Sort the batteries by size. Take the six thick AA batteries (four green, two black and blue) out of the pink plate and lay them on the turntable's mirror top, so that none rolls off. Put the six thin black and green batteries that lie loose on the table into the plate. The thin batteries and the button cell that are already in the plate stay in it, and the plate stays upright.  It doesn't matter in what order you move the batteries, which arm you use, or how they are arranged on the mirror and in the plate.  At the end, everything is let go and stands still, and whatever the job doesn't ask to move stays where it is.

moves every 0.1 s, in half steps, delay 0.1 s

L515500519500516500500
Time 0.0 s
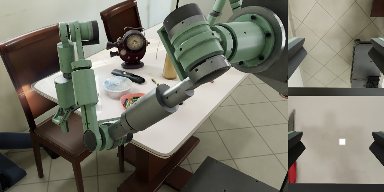C534 R586668620478596516560501580077e645650599 L448663444498600501561500579077e473640406

L526500537498530499500
L545500568499550497500
L562500591499570497500e485478533
L572502603501578498500e480470537
L574502606501582498500
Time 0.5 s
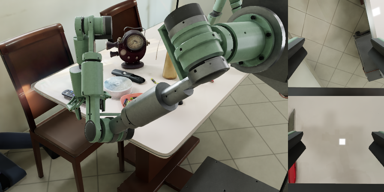C534 R586668620478596516560501580076e645650599 L463663464501600503593498537077e473637415

L576502607501582498500
L575500609503580499500
L575500609505580498500
L574502611505582498500e502456572
L573502608504580500500
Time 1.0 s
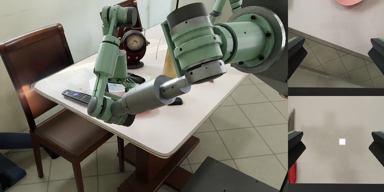C534 R586668620478596516560501580076e645650599 L485664495506600504590496457077e473628432

L572500607506578501500
L561500592506566501500
L549500577504556500500
L534500555504540502500
L520500538504526502500
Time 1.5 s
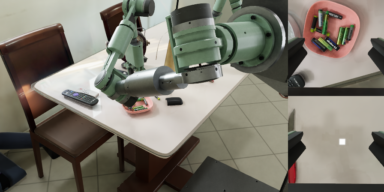C534 R586668620478596516560501580076e645650599 L502664518510599506550500414077e477619448

L507502517500514500500
L496502503
L493502496
L493502496
L492502498
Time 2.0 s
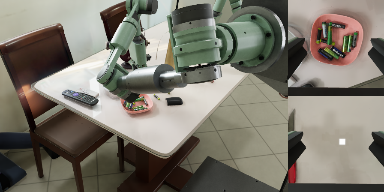C534 R586668620478596516560501580076e645650599 L504664521510599505545500411077e478617451

L494502499
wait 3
L495516502502500505460
L491530504504500509460
L485552508505502512460
L481570510508504515475
L485562508505502512494
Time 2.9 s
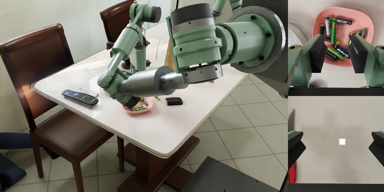C534 R586668620478596516560501580076e645650599 L500675523501600509543508410022e479620448

L490550506503500506500
L495532504
L498520499
L500510500e492496498
Le491492500
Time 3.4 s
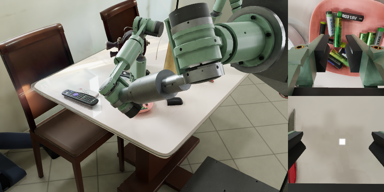C534 R586668620478596516560501580076e645650599 L499683523498599511543511410022e480624445

hold
hold
hold
L499512502500502500500
L498526504
L498528504
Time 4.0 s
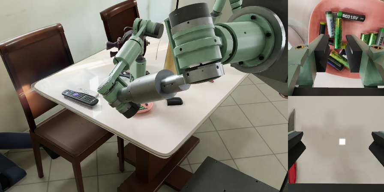C534 R586668620478596516560501580076e645650599 L499685524498599511542511410022e479624444

L500528504
L499520502
L500512500
L500506500
hold
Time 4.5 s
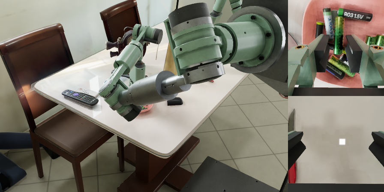C534 R586668620478596516560501580076e645650599 L499690524498599511542511410022e480626443

hold
hold
L500500500500502500478
L500500500500502500478
L500500500500500500488
L500500500500500500488
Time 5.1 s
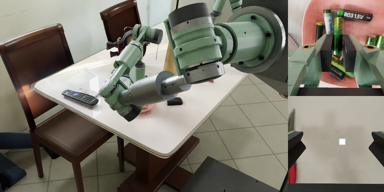C534 R586668620478596516560501580076e645650599 L499690524498599511541511410013e479624444

L500500500500500500488
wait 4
L499486502
L499472502
L473462524502502501490
L449456548501504503490
L432458568501504503490
L420464577502506501490
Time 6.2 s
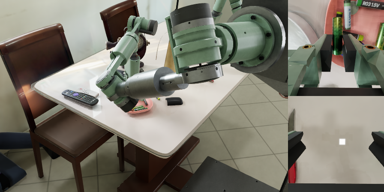C534 R586668620478596516560501580076e645650599 L489681533497599511539511408013e478616450

L417470578504506502490
L419474579503504504490
L427482572503504504490
L437486566
L460506544502502501490
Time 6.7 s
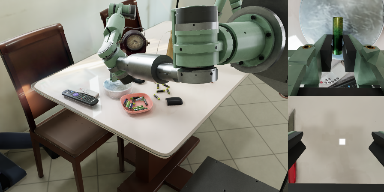C534 R586668620478596516560501580076e645650599 L468677552496599513534514407013e480601463

L480520528
L493522512
L498514504
L501508503
hold
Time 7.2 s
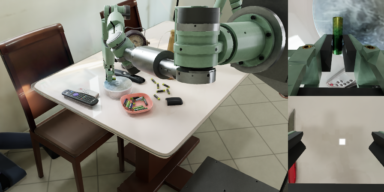C534 R586668620478596516560501580076e645650599 L465681556495599514533514407013e486596469

hold
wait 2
L500498500500500500514
L500498500500500500511
L502486496498500499510
L504472493
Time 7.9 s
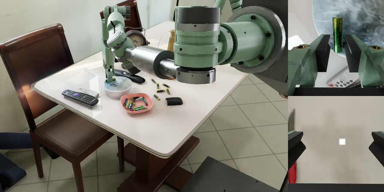C534 R586668620478596516560501580076e645650599 L465680555496599513533514407022e486596469

L528476465488500496500
L551486435477498492500
L568496421472498489500
L577504412468498487500
L577510408466498486500
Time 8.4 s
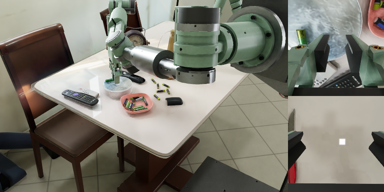C534 R586668620478596516560501580076e645650599 L479676538503600492535492407022e486596469

L578512410466498486500e515508506
L572514418469498490500e512510502
L561516426473500490500
L543522446483500493500
L530526462490500497500
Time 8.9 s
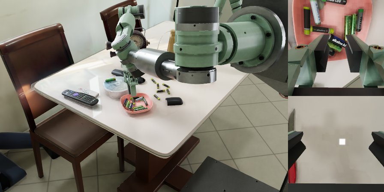C534 R586668620478596516560501580076e645650599 L496681518513594468534465413022e489600469

L514522478
L504518488
L502510496
L501502498e497492501
hold
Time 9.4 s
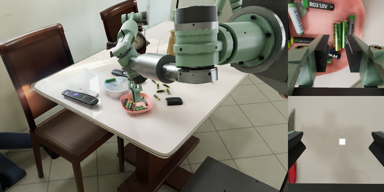C534 R586668620478596516560501580076e645650599 L499685515514593465533463413022e490604468

hold
hold
hold
L502510496
L504520493
L503526490
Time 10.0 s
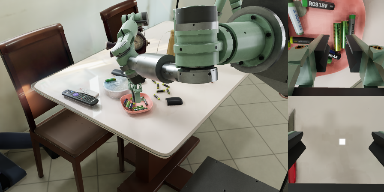C534 R586668620478596516560501580076e645650599 L499686514514593466533463413022e489604467

L504528488
L502520492
L500510496e496494500
L502506496e495490502
L499504497
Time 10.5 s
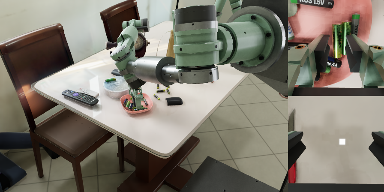C534 R586668620478596516560501580076e645650599 L500691513513593466533463413022e488606466

hold
hold
hold
hold
L500502500498500499488
L500502500498500499488
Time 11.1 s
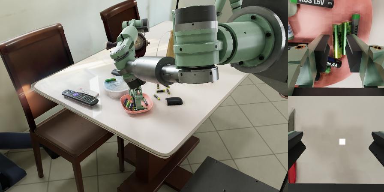C534 R586668620478596516560501580076e645650599 L500691513514593465533463413019e488606465

L500500500500500500491
hold
hold
hold
hold
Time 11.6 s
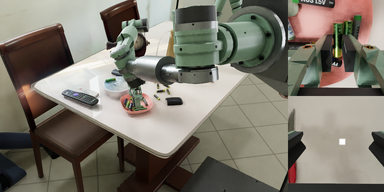C534 R586668620478596516560501580076e645650599 L499691513514593465533462414013e488605466

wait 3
L501484503
L500470504
L483460539512502504500
L471454575523502508500
L461460597530502512500
L454468609532502513500
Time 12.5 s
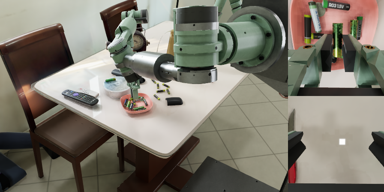C534 R586668620478596516560501580076e645650599 L494682526509597479534477409013e486599468

L454472614533502511500
L454474614535502512500
L459480605532502513500
L462486595528502511500
L474506565517500507500
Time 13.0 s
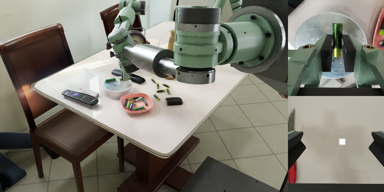C534 R586668620478596516560501580076e645650599 L482676556498600509533509406013e487593471

L485524540509500505500e522492514
L496522520e511496506
L500516504
L500508500
hold
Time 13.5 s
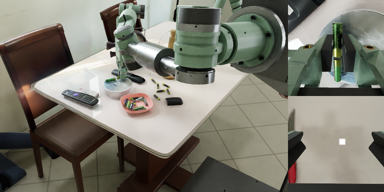C534 R586668620478596516560501580076e645650599 L480680561495599513533514407013e491592473

hold
hold
L502500501500500500511
L502498501500500500511
L501486498500500500509
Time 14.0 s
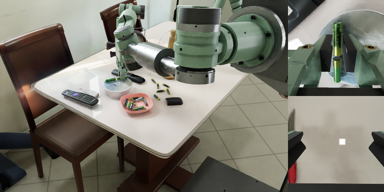C534 R586668620478596516560501580076e645650599 L480680561495599513533514407020e490592473

L501474494
L516476458491500495500
L529482425480498491500
L536494404473498490500e471498482
L544504394472498489500
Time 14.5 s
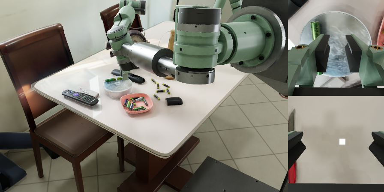C534 R586668620478596516560501580076e645650599 L486676547501600501534500406021e485592469

L543510391472498489500
L543512391472498489500
L538514400473498490500
L536516413477500492500
L525522436485500494500
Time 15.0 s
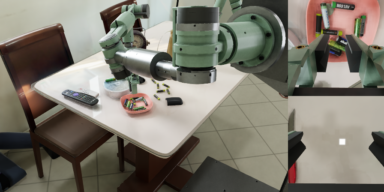C534 R586668620478596516560501580076e645650599 L497679519509597476534474410021e480597464

L516526458490500497500
L510522478
L505518491
L502508496
hold
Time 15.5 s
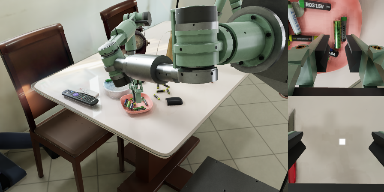C534 R586668620478596516560501580076e645650599 L500684513511595471534469411021e479602462

hold
hold
L502512496
L503522495500502500500
L505528491
L505530491500502500500
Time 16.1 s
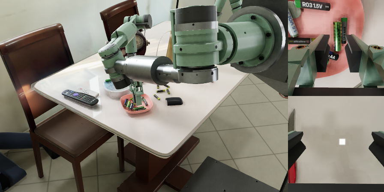C534 R586668620478596516560501580076e645650599 L500688512511595471533469411021e479603461

L504522493
L502512496
L501508498
L501506498
hold
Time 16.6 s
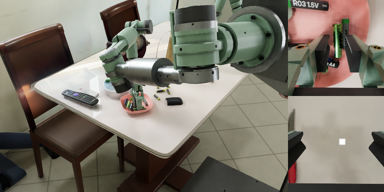C534 R586668620478596516560501580076e645650599 L501691511511595471533469411021e480606460

hold
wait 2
L500500500500500500488
L500498500500500500488
L500498500500500500492
hold
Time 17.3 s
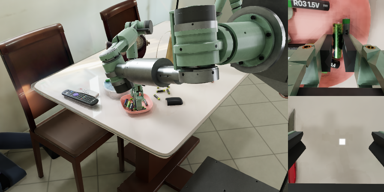C534 R586668620478596516560501580076e645650599 L501691511511595471533469411014e480605460

hold
hold
L499486502500500500506
L498474504
L484464537510500503500
L472460569518502505500
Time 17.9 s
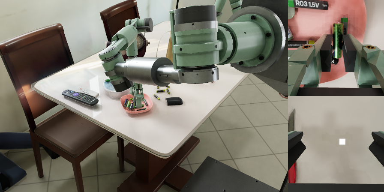C534 R586668620478596516560501580076e645650599 L500687514510596473533472410014e480603461

L463462589521502507500
L459464601525500509500
L459468605527500510500
L456470606525500509500
L462478595523500508500
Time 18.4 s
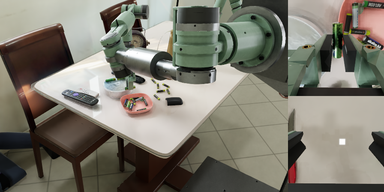C534 R586668620478596516560501580076e645650599 L488678541503600496533495406014e482594467

L468486585520500509500
L479506555513500505500
L490522531506500501500
L493522512
L500516504
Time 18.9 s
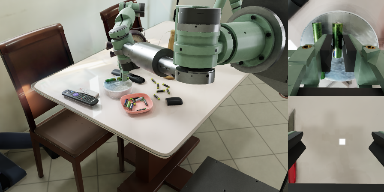C534 R586668620478596516560501580076e645650599 L482680554498600507533507406014e487592471

L502508501
hold
hold
hold
hold
L500498500500500500514
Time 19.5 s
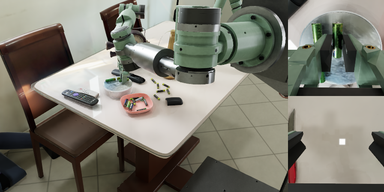C534 R586668620478596516560501580076e645650599 L483681554498600507533507406014e488592472

L500498500500500500510
L501486498500498500508
L501474494
L511476463502474508500
L521484432503448515500
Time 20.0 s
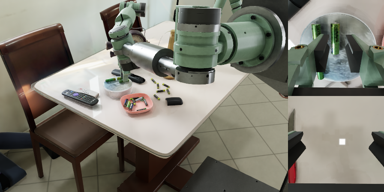C534 R586668620478596516560501580076e645650599 L485676552495600508544509410023e485593469

L524498413504440518500
L527506408506432519500e466540454
L529510404511432517500e479548459
L531512405515434519500
L527516412515442519500
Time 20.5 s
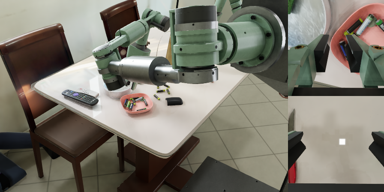C534 R586668620478596516560501580076e645650599 L492677526474596505587526458023e476605457

L524518422514448517500
L515524442510462510500
L507528463510476507500
L499524481504488505500
L496518495
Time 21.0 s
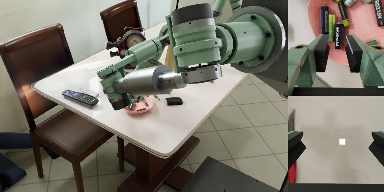C534 R586668620478596516560501580076e645650599 L496684513463593504592537489023e478616451

L496508500
hold
hold
hold
L495510504500504500500
L492520507500510500500
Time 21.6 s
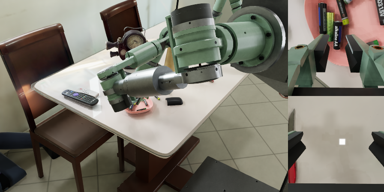C534 R586668620478596516560501580076e645650599 L495685514464593505592537488023e478617450

L489524503500506500500
L487526502
L493520501
L496510500
L497506501
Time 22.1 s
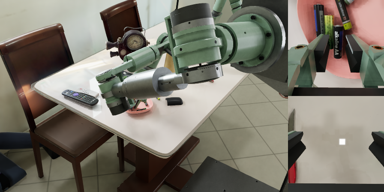C534 R586668620478596516560501580076e645650599 L493690514464593506592537486023e477618448

L497506501
hold
hold
hold
hold
L500500500500502500487
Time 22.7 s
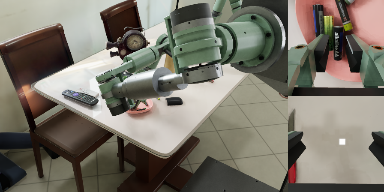C534 R586668620478596516560501580076e645650599 L493691515464593506592537486023e477618448

L500500500500502500487
L501500498500500500491
hold
hold
hold
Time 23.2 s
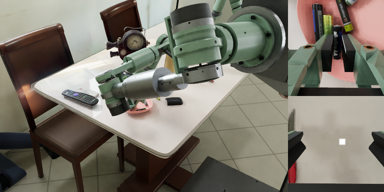C534 R586668620478596516560501580076e645650599 L493691515463593507592537486012e477619448

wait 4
L503500495
L507500490
L509500487
L509500487
L504500493
hold
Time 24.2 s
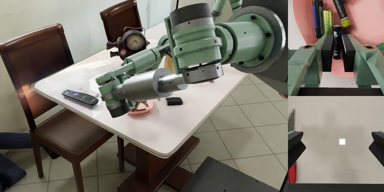C534 R586668620478596516560501580076e645650599 L494691512463593506592537485012e477619447

hold
hold
L500500500500500500509
L500500500500500500509
L500500500500500500507
hold
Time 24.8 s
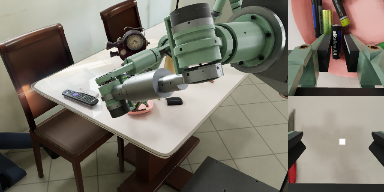C534 R586668620478596516560501580076e645650599 L494691512463593506592537485019e477619447

hold
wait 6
L504484500501500498505
L512468499501500498505
L513460505499498493500
L511454508497496485500
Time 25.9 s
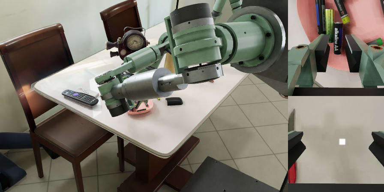C534 R586668620478596516560501580076e645650599 L496686512466594506593535486022e477618448

L503480506499498490500
L495510504
L497512501
hold
hold
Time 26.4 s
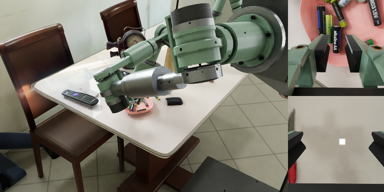C534 R586668620478596516560501580076e645650599 L497684513471595505594530486022e476617449

hold
L498502499500500504500
L496506498501500507500
L493512496501502512500
L491518495500502516500
L492524498501502512500
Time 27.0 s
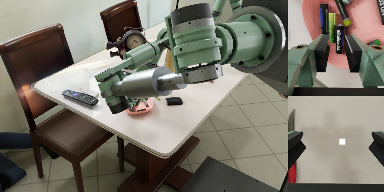C534 R586668620478596516560501580076e645650599 L495687512463593505592538486022e477618449

L491526500
L493516501
L496508500
L497506501
L497506501
